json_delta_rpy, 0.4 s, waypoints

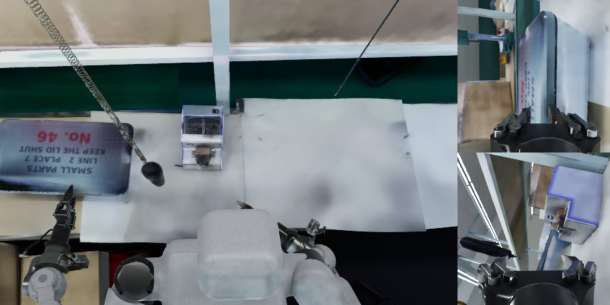R 209 -49 120, 56 81 18, 30 0 -95, 87. L 262 444 128, 93 -8 -37, -37 1 -93, 27. Camera -7 -13 1654, 24 -1 -97, -2 -100 0

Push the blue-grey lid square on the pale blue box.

{"right": {"position": {"x": 0.0, "y": 0.0, "z": 0.1}, "grip": 1.00}, "left": {"position": {"x": -34.9, "y": 3.3, "z": 11.6}, "rotation": {"roll": -0.1, "pitch": -0.4, "yaw": 0.1}, "grip": 0.32}}
